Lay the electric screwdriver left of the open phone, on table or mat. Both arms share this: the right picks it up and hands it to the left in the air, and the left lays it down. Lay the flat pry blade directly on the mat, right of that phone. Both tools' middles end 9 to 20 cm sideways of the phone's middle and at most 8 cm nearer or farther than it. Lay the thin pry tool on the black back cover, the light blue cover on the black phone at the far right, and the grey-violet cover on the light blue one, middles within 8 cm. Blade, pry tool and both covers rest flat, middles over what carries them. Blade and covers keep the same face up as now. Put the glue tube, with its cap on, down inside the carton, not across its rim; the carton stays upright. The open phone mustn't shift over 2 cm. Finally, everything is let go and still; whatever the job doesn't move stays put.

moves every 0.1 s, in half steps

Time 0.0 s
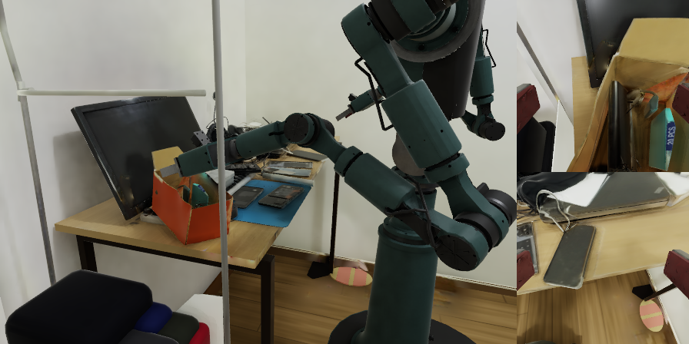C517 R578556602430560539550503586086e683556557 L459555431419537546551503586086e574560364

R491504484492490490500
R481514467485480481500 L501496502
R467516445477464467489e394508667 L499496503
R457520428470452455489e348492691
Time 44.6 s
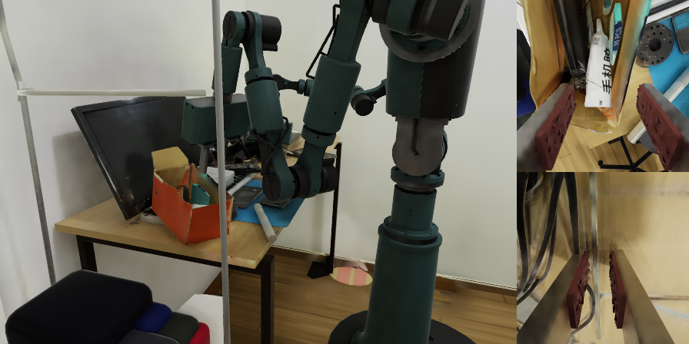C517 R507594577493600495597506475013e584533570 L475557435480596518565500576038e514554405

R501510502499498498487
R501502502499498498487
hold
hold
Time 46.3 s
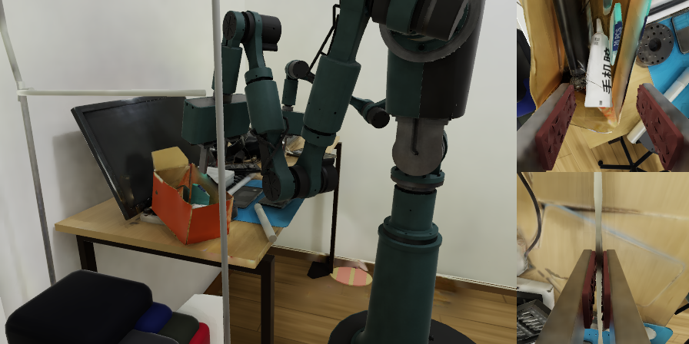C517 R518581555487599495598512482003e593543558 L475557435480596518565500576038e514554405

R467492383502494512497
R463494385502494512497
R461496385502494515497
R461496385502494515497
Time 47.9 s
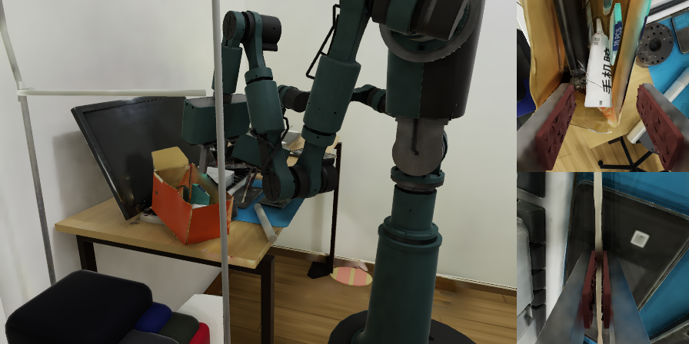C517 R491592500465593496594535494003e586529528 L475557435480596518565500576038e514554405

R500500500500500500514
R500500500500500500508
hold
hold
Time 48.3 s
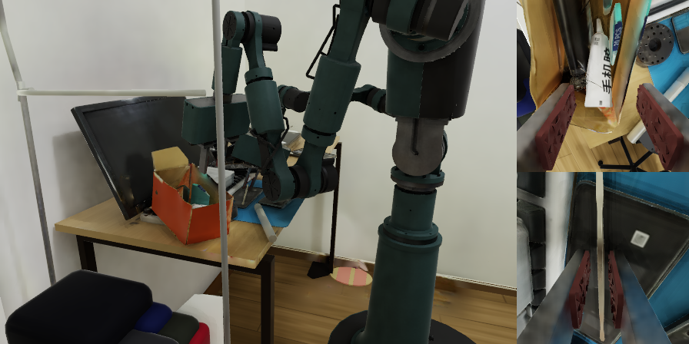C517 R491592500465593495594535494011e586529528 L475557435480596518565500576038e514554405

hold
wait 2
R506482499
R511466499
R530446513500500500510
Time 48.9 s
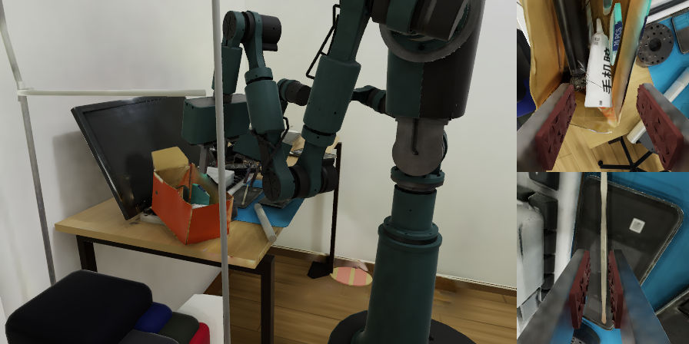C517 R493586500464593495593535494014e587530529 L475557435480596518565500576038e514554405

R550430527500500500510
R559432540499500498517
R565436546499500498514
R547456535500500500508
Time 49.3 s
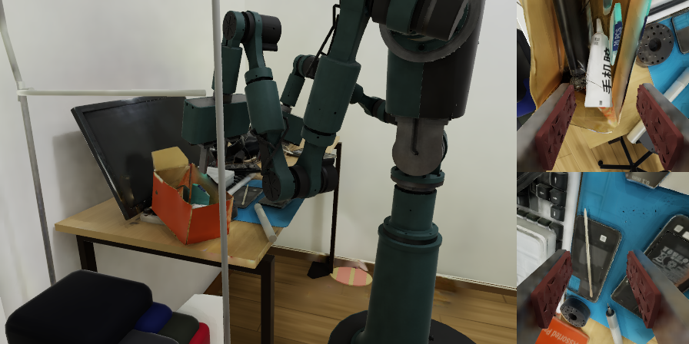C517 R505572508465593495594535495036e592538532 L475557435480596518565500576038e514554405

R530472520500500500505
R515486510
hold
hold
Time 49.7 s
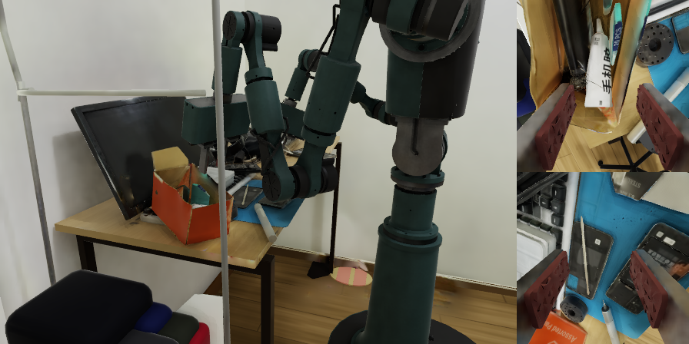C517 R508569510465594495594535494039e593539533 L475557435480596518565500576038e514554405

hold
hold
hold
hold
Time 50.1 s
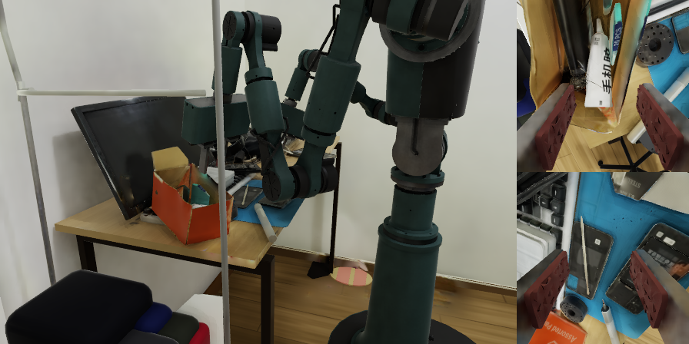C517 R508569510465594495594535495039e593539533 L475557435480596518565500576038e514554405

hold
hold
hold
hold
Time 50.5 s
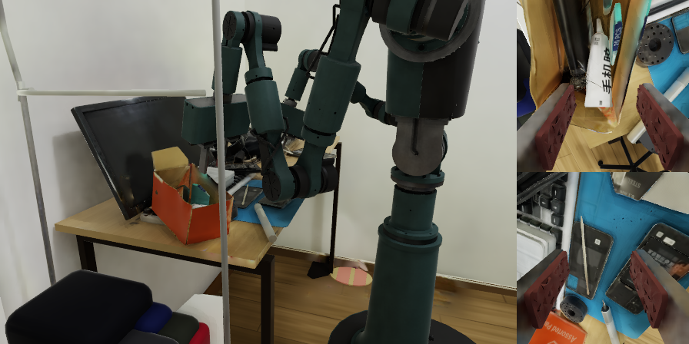C517 R508569510465594495594535495039e593539533 L475557435480596518565500576038e514554405

hold
hold
hold
hold
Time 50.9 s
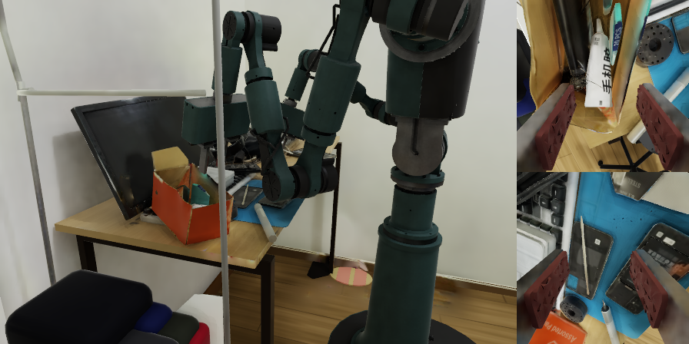C517 R508569510465594495594535495039e593539533 L475557435480596518565500576038e514554405

done
